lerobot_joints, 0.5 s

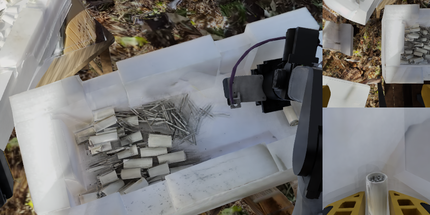R joints -29 127 70 -9 -16 -109, 425 -339 20, 49 4 -87, 87 -14 48, 20. L joints 13 78 98 -83 7 11, 279 193 378, 47 -1 -88, 0 -100 2, 93. Camera 67 8 887, 40 -14 -91, -33 -94 0
{"right_j1.pos": -29.4, "right_j2.pos": 126.8, "right_j3.pos": 70.5, "right_j4.pos": -8.5, "right_j5.pos": -16.3, "right_j6.pos": -108.9, "right_grip.pos": 22, "left_j1.pos": 13.0, "left_j2.pos": 77.8, "left_j3.pos": 98.0, "left_j4.pos": -82.9, "left_j5.pos": 6.7, "left_j6.pos": 10.7, "left_grip.pos": 100}

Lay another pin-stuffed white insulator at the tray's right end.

{"right_j1.pos": -29.6, "right_j2.pos": 123.3, "right_j3.pos": 70.0, "right_j4.pos": -11.0, "right_j5.pos": -16.4, "right_j6.pos": -109.0, "right_grip.pos": 38, "left_j1.pos": 13.0, "left_j2.pos": 77.8, "left_j3.pos": 98.0, "left_j4.pos": -82.9, "left_j5.pos": 6.7, "left_j6.pos": 10.7, "left_grip.pos": 100}
